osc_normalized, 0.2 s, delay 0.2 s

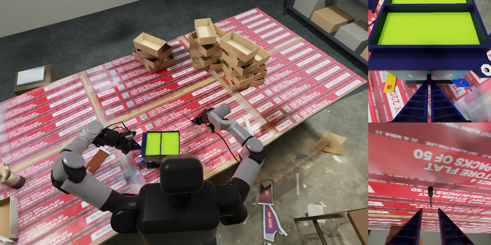R 591 -128 56, 42 36 -83, -65 76 0, 30. L 363 200 135, -3 -76 -65, -100 3 1, 7. Camera -200 -37 1220, 55 -1 -83, -6 -100 -3

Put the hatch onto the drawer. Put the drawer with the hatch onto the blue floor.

[0.000, 0.000, 0.000, 0.000, 0.000, 0.000, 0.43, 0.002, -0.034, -0.002, 0.000, 0.000, 0.000, 1.00]
